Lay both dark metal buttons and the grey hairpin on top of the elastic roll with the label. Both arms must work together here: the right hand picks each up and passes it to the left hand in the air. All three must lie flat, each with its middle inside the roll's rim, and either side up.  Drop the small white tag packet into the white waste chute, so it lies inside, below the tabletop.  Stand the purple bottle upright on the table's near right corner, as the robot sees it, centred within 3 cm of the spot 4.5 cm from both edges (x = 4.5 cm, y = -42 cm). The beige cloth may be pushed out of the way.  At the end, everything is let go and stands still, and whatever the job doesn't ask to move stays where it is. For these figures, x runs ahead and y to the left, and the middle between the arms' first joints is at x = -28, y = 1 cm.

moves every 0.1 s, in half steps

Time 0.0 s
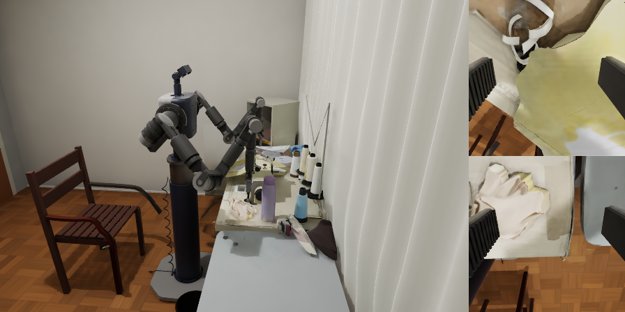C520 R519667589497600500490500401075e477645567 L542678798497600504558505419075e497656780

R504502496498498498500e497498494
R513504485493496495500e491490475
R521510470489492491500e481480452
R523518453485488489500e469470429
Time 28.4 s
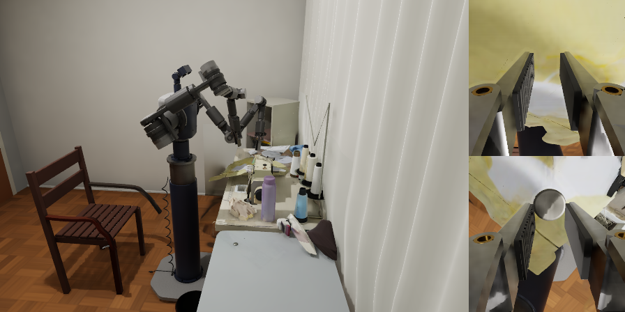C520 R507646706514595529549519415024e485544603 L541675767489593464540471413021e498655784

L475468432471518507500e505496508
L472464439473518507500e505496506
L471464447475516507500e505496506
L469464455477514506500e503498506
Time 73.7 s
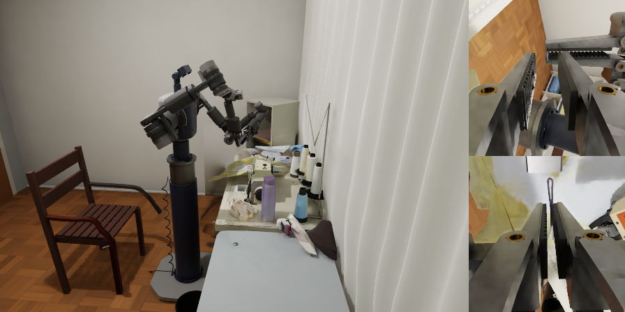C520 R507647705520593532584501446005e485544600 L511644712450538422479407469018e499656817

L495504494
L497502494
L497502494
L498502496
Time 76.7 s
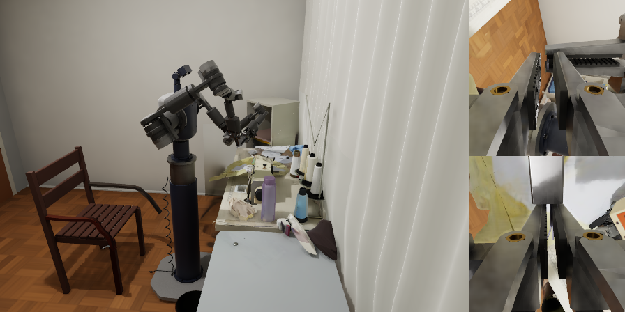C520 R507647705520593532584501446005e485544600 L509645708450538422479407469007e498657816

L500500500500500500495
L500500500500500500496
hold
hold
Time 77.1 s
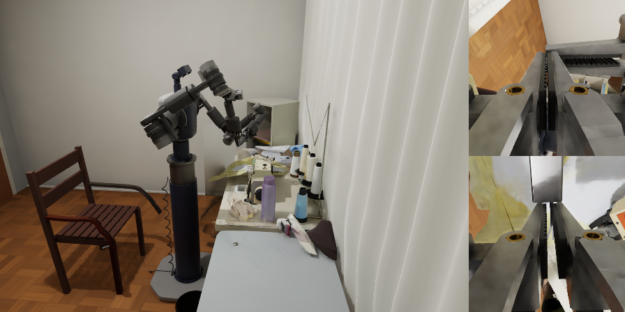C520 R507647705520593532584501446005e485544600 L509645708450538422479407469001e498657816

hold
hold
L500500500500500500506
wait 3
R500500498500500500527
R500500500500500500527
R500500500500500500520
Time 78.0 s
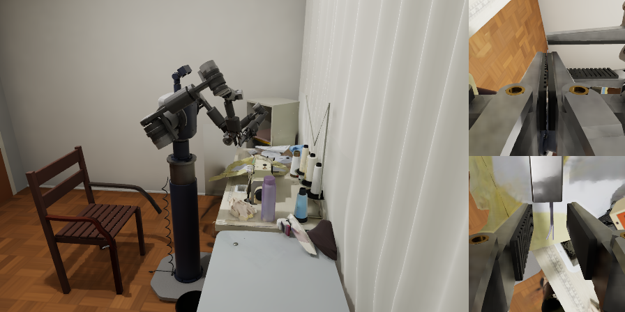C520 R507647705520593532584501446029e485544600 L509645708450538422479407469001e498657816

R500500500500500500505
hold
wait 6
L546520514504488502500e499498514
L659572559518454502500e491492553
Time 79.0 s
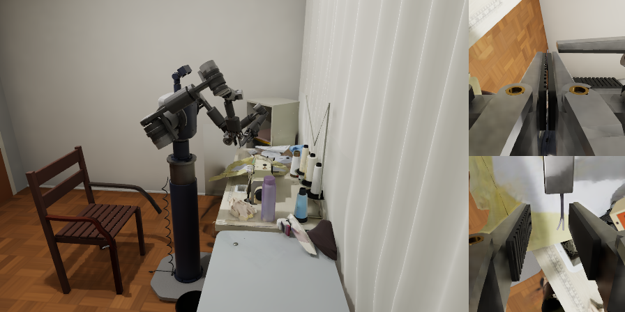C520 R507647705520593532584501446030e485544600 L517649711456540419482408464001e498656819

L780630645534416503500e481484596
L691590618522442502500e485488570
L700600687528436499500e478484579
L647574642522452498500e485486554
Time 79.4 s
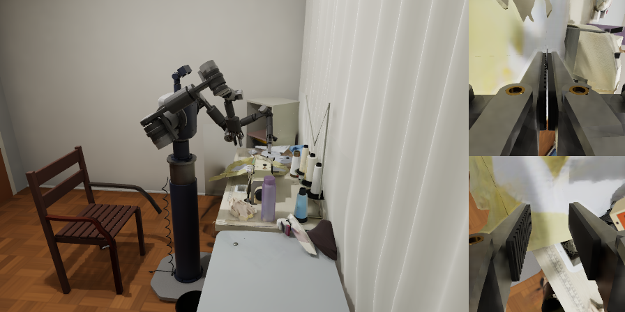C520 R507647705520593532584501446030e485544600 L563671740497556417505418444001e494653834

L663584725528440499500e477478573
L615558661520458498500e485484550
L605556705522454498500e479480556
L589548688522458498500e481482548
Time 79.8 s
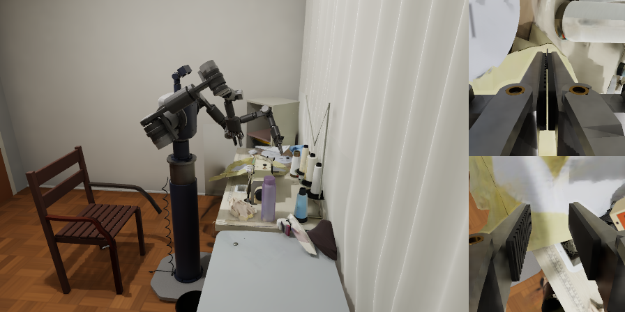C520 R507647705520593532584501446030e485544600 L588684779525569432525427436001e491650844

L543524612512478501500e489488529
L506504523
hold
hold
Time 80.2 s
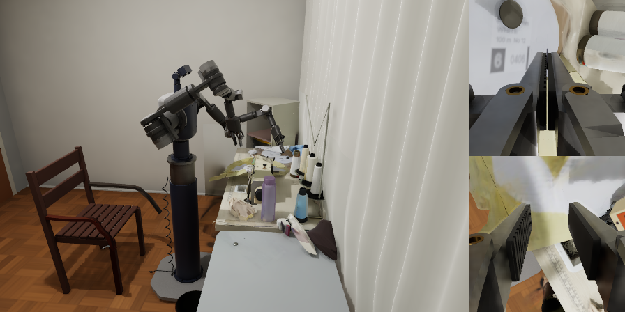C520 R507647705520593532584501446030e485544599 L591686788528571436529430435001e490649847

hold
R504502481498502500500e501504486
R519512432494508503500e507520451
R535524370489516507500e511546406
R541540311481522512500e507570371
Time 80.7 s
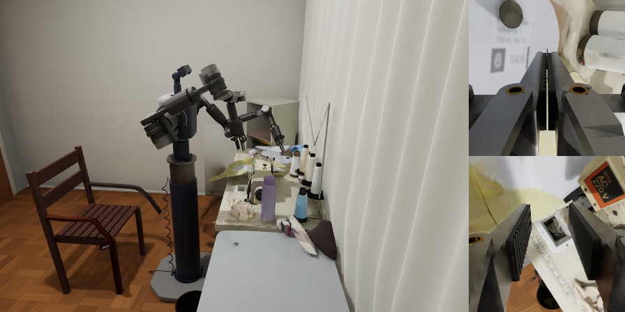C520 R513650685519595523580498440030e485550587 L591686788528571436529430435001e490649847

R531556272477528514500e495586352
R511568250476532517500e478596343
R489570250476532519500e461596351
R470564276476528519500e451586374
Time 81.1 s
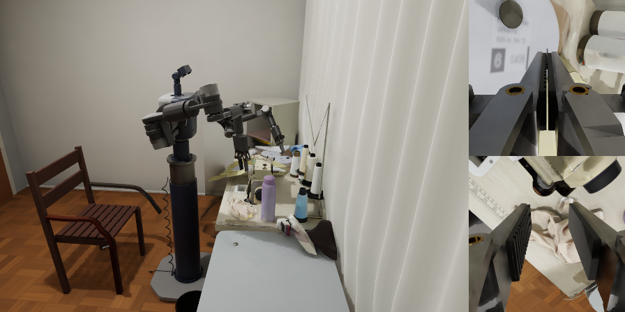C520 R514663634511599500567493426030e481567559 L591686788528571436529430435001e490649847

R460550321479524516500e452568406
R469532393489516511500e466542443
R488514459496506504500e483518476
R497504492
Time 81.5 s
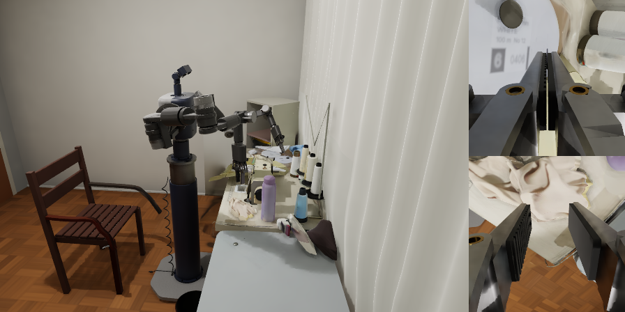C520 R509669615504600492560491421030e475575547 L591686788528571436529430435001e490649847

hold
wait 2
R508514477502506504500e486508483
R524552415509522507500e452528442
R531602326513542511500e404548403
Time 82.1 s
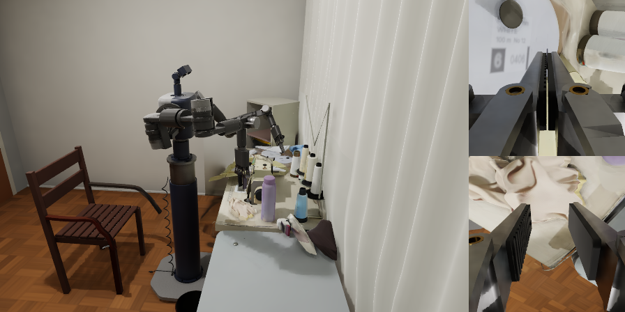C520 R513676604501600496554496416030e469579541 L591686788528571436529430435001e490649847

R507640244511556513500e366556385
R460652200503560512500e347552395
R455590316499538506500e406528443
R438570343497530506500e418518462
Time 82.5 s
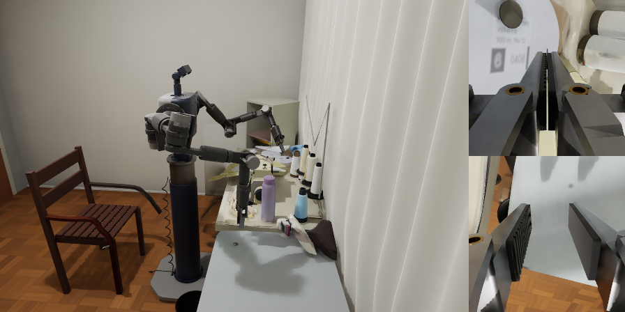C520 R509699558495600500525501403030e446587524 L591686788528571436529430435001e490649847

R446560365498522504500e431514471
R457538416496516504500e456508482
R488508483
hold
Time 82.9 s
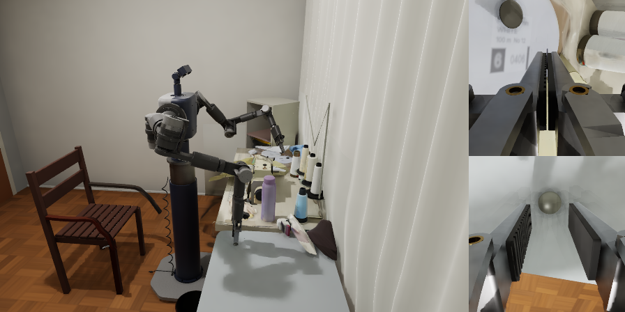C520 R503706544493600499516500401030e439589521 L591686788528571436529430435001e490649847

hold
hold
R500506498 L500504500
R500512498 L500508500
R498512500 L500510500
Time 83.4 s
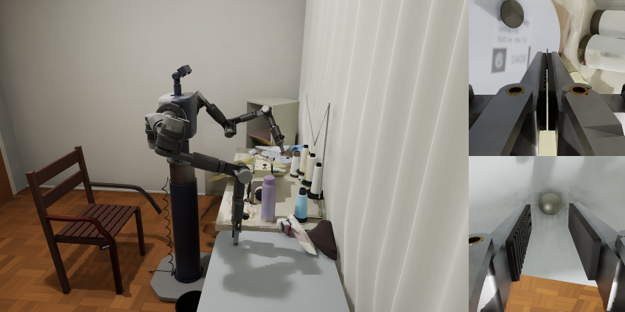C520 R502707544493600499516500401030e439589521 L591686788528571436529430435001e490649847

R498512500 L500510500
R498510500 L500508500
R496510500 L500508500
R498508500 L500508500
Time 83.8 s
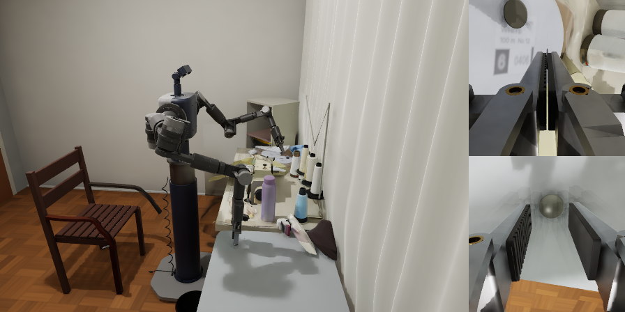C520 R502709544493600499516500401030e439590521 L591688788528571435529430435001e490649847

R498508500 L500508498
R498508500 L500506500
R498506498 L498504500
R498506498 L500504500
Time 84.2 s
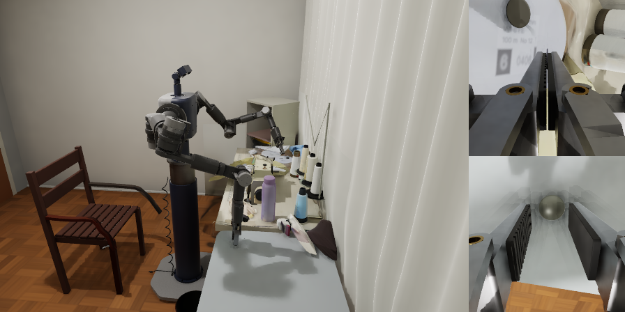C520 R502710544493600499516500401030e439590521 L591689788528571435529430435001e489650847

R498506500 L500504500
R498506500 L500504500
R500506500 L500504500
R498506500 L500504500
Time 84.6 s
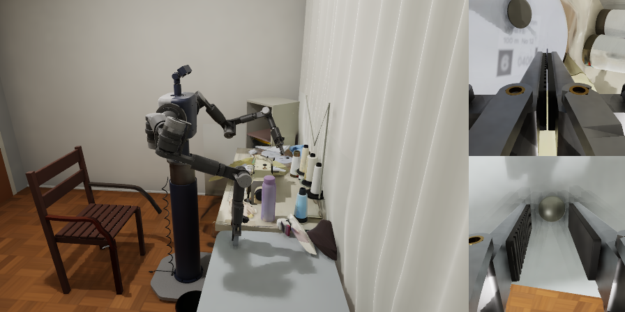C520 R502711544493600499516500401030e439590521 L591690788528571435529430435001e489650847

R498504500 L500506500
R500504500 L500506500
R500506498 L500504498
R498506500 L500504500
